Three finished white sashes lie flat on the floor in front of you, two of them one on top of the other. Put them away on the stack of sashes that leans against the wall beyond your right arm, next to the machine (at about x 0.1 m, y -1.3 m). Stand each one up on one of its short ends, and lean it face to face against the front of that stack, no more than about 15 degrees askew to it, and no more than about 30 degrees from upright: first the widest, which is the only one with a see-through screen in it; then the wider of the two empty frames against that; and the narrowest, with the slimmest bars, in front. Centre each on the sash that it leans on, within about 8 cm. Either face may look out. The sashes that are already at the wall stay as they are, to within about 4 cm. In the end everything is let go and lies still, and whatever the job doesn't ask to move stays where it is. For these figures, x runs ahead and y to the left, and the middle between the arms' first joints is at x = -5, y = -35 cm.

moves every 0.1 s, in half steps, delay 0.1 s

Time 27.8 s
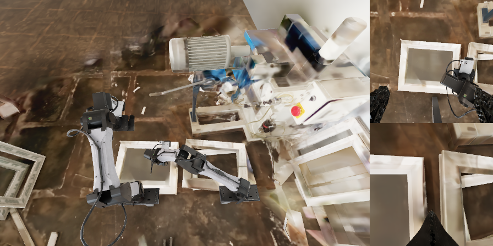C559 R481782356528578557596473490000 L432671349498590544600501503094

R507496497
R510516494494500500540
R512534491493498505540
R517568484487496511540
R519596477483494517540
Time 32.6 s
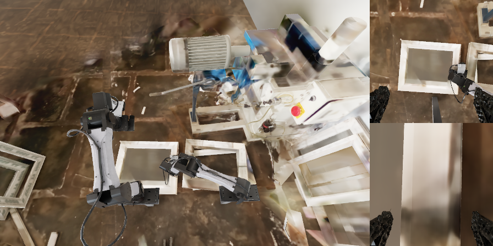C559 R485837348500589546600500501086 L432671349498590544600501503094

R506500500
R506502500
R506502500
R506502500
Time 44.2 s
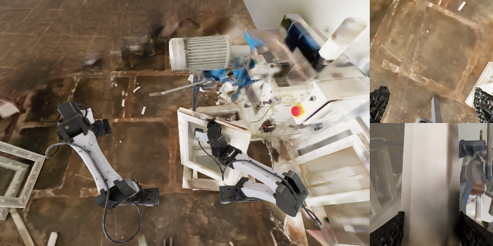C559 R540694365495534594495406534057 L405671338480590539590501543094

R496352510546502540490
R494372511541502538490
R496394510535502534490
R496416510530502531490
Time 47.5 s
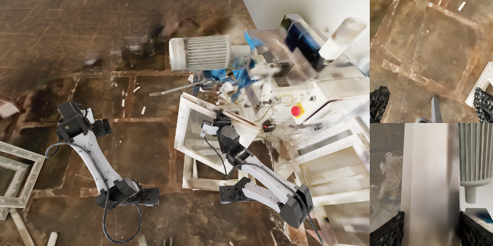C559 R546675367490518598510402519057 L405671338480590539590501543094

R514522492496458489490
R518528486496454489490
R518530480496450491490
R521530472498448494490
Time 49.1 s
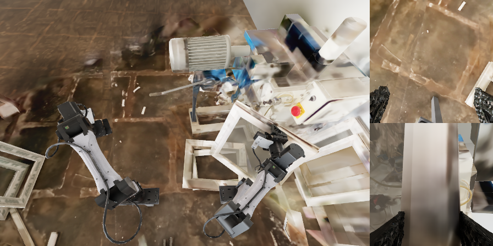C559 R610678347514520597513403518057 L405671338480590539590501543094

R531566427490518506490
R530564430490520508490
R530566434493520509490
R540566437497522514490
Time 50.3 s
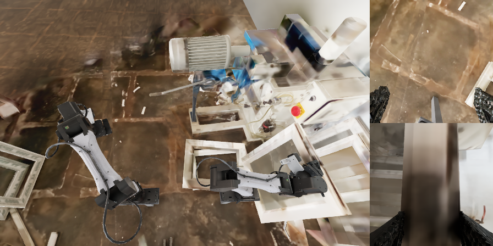C559 R654688308575525562527404506057 L405671338480590539590501543094

R628514529515480494490
R627508538512476493490
R622508546510470494490
R620516547508472499490
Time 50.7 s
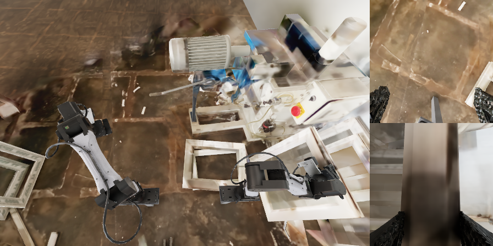C559 R678696307574526562531405504057 L405671338480590539590501543094

R617532544507472508490
R612544544510476513490
R608556545509478518490
R606562546510484520490
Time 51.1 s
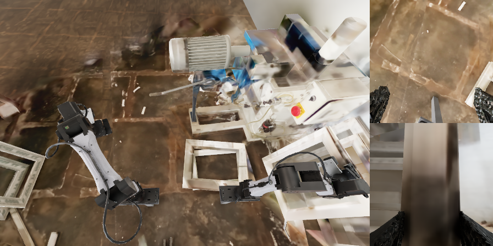C559 R703698309572526564530405505057 L405671338480590539590501543094

R606562546511488522490
R599558544510494520490
R593554540510498520490
R580550539509500516490
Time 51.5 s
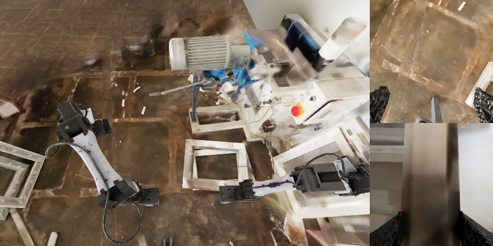C559 R726703312574525563529404504057 L405671338480590539590501543094

R571546538508502514490
R553538537504500511490
R544532534504500509490
R526520533504496505490
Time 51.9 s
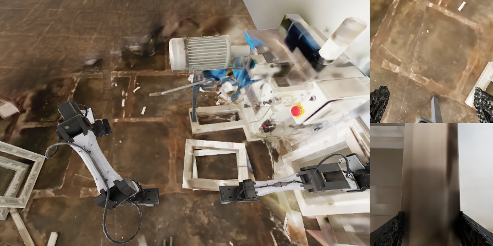C559 R741707315579525557528404503057 L405671338480590539590501543094

R516510530504492500490
R502506527505490502490
R494504528505486502490
R488502529506486504490
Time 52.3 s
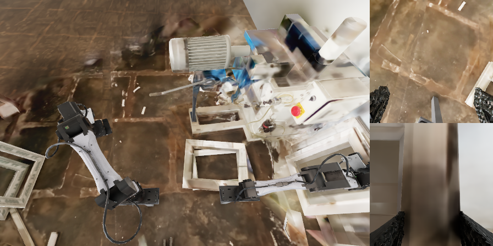C559 R745709315581525553527404503057 L405671338480590539590501543094

R487502531506484504490
R488502530506484504490
R487502531506484504490
R486502529505484502490
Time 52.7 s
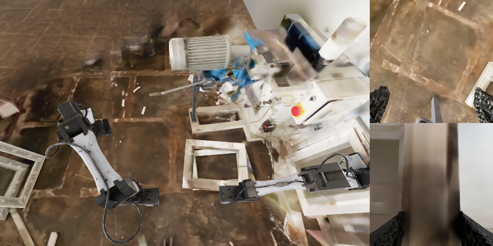C559 R746709315581525553528404503057 L405671338480590539590501543094

R487502527505486502490
R487502522505488502490
R491502514505490502490
R494502507503494501490
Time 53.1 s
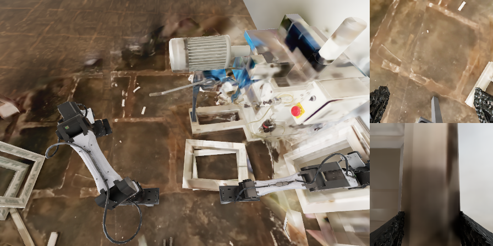C559 R744708318578525557528404502057 L405671338480590539590501543094

hold
R500500496
R502500493
R502500493
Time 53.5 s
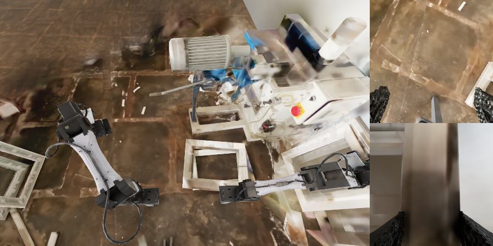C559 R744709320576524560529404502057 L405671338480590539590501543094

R502500493
R502500495
hold
R506510498
R507520497499504496490
R514538497498504494490
R519552494497506493490
R525558492496506491490
R527552492496506491490
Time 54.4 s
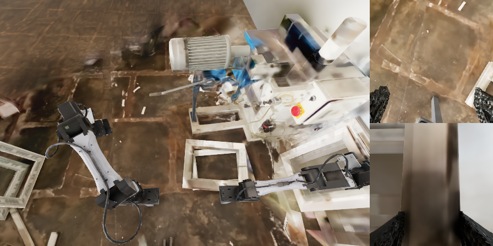C559 R745716320576525560530405502057 L405671338480590539590501543094

R527538492498506490490
R526522494497504488490
R526506494499504486490
R526498494498504484490
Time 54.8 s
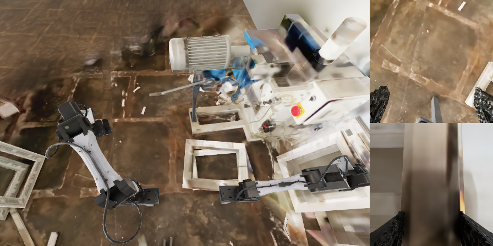C559 R747728319576528559533406502057 L405671338480590539590501543094

R522492496498502484490
R520494496499502486490
R517498495499502486490
R514502499497502486490
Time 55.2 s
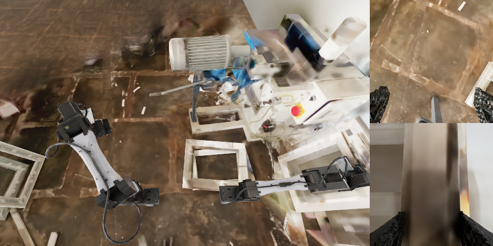C559 R749730319577527559532405502057 L405671338480590539590501543094

R512502497497502486490
R512500497497502486490
R511500496497502486490
R509502496497502486490
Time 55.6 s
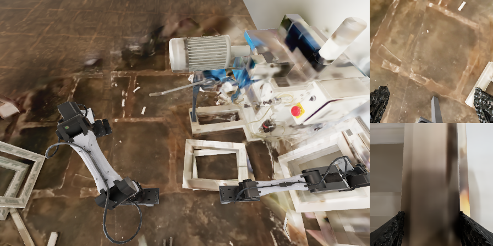C559 R749730319577527559532405502057 L405671338480590539590501543094

R509500496497502486490
R509500496497502486490
R509500496497502486490
R509500496497502486490
R507498497497502486490
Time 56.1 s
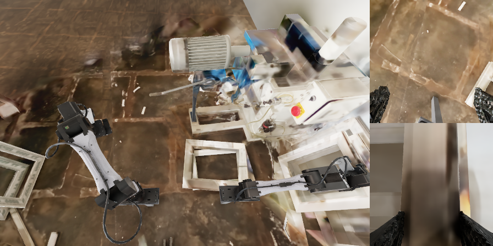C559 R750730319577527559532405501057 L405671338480590539590501543094

R505498496497502486490
R505496496497502486490
R505496496497502486490
R505496496497502486490
R504494499497500486490
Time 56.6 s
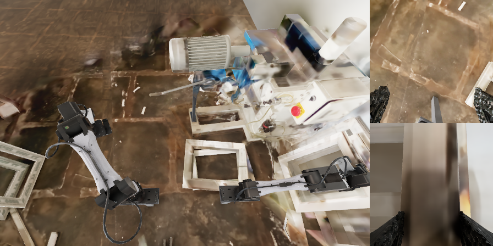C559 R750730319577526559531405501057 L405671338480590539590501543094

R504494499497500486490
R504494499497500488490
R502494499497500488490
R502494499497500488490
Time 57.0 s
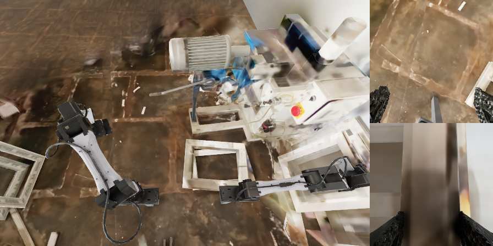C559 R750730319577525559530405501057 L405671338480590539590501543094

R502494499498500490490
R501492497496500491490
R501492497496500491490
R502500499496500491490
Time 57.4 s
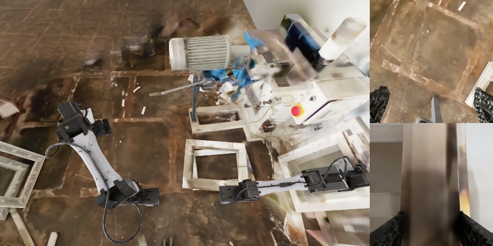C559 R750730319577524559530404501057 L405671338480590539590501543094

R502508499496500491490
R502508499496500491490
R501508497496500491490
R501508497497500493490
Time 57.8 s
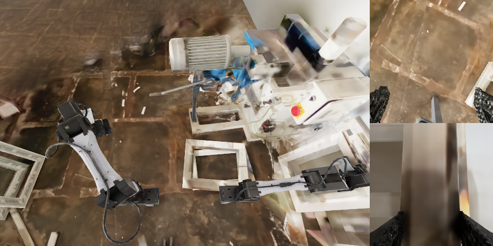C559 R750730319577524559529404501057 L405671338480590539590501543094

R499508498498500494490
R500508500498500494490
R500508500498500494490
R499506498
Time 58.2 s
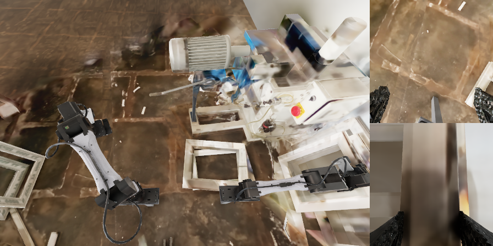C559 R750730319578523559528404501058 L405671338480590539590501543094

R499506498
R499506498
R500506500
R500506500
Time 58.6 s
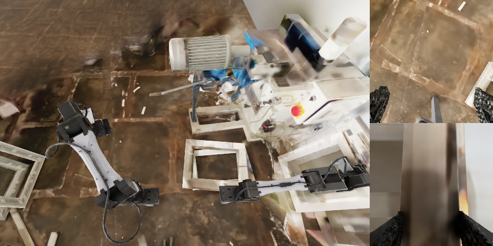C559 R750730319578521559526403501058 L405671338480590539590501543094

R500506500
R499506498
R499506498
R499506498
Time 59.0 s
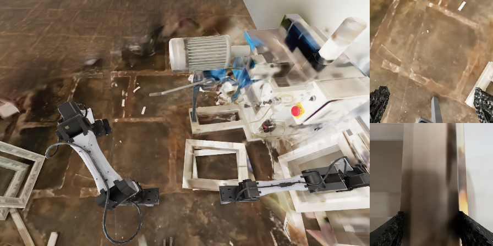C559 R750730319578521559525403501058 L405671338480590539590501543094

R500506500
R500506500
R504504500
R510504498498500505490
R515502500498500507490
R520502501497500508490
R515500500497500510514
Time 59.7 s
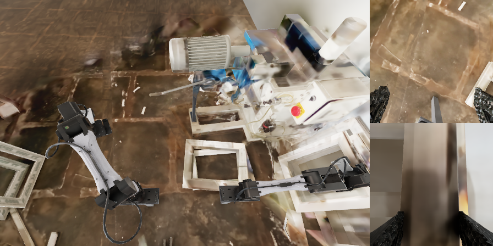C559 R752730320578521559524403502058 L405671338480590539590501543094

R509500501499500509509
R504498500499502509507
R499504503512502525500
R496502501516502530500
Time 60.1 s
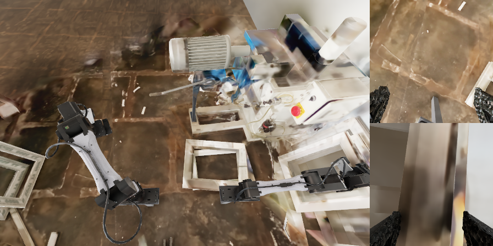C559 R753730319580518558515402510067 L405671338480590539590501543094

R498502501519504531500
R497502503519502531500
R497504503519502531528
R496504501518502529528
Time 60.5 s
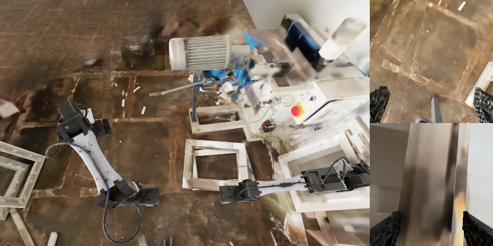C559 R754729319580518558515402510073 L405671338480590539590501543094

R492514501516502530514
R486528503513502532500
R486526503509500529500
R487522501506500521500
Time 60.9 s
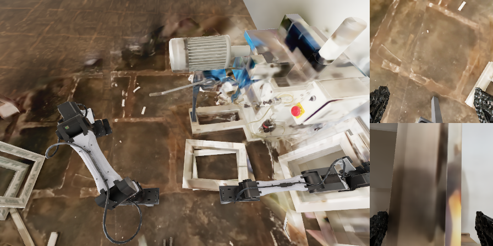C559 R755729319579519558520402505093 L405671338480590539590501543094

R489514500504500516500
R492512501502500510500
R492514501499500509500
R494518500498500505500
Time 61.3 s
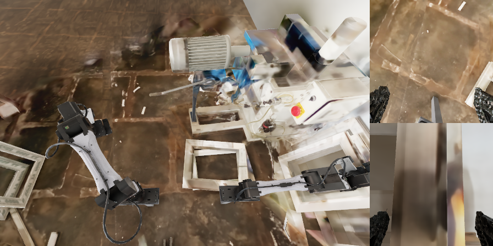C559 R754728319579522558526403502093 L405671338480590539590501543094

R496518500
R497512499
R499506498
hold
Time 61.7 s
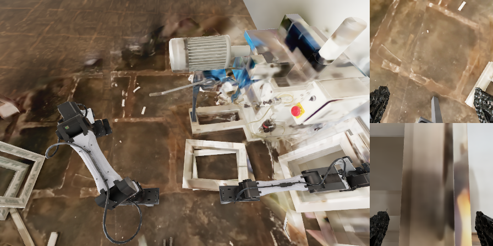C559 R753730319578524558528404502093 L405671338480590539590501543094

hold
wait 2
R494490500
R487482499
R489478500
